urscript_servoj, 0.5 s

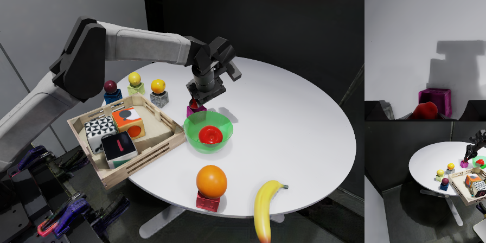R joints -15 150 133 -44 -23 12, 575 -79 89, 54 26 -80, -23 -87 -44, 37. Camera 126 -430 484, 55 52 -65, 68 -73 0
servoj([-0.2676, 2.6136, 2.3274, -0.7652, -0.4096, 0.2103])
rq_move(128)

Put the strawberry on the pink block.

servoj([-0.2677, 2.6053, 2.3118, -0.7419, -0.4110, 0.2121])
rq_move(151)
